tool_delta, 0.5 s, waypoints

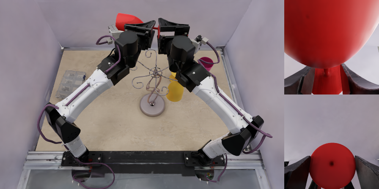R 76 488 572, -4 1 100, 1 100 -1, 75. L 35 487 578, 26 2 97, -2 -100 2, 40. Camera 968, 0 87 49, 100 0 0

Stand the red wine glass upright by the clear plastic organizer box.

R500500500500500500486 L500499500500500500460
